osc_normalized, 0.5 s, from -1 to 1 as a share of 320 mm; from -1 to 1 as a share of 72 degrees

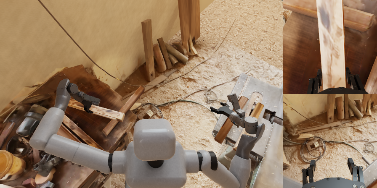R 369 -433 205, 76 30 -58, 38 -93 1, 72. L 392 395 152, -4 -30 -95, -96 29 -5, 50. Camera -140 43 1194, 53 1 -85, -1 -100 -2

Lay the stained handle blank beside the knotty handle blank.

[0.000, 0.000, 0.000, 0.000, 0.000, 0.000, -1.00, -0.302, 0.110, -0.124, 0.004, -0.012, -0.264, 0.78]
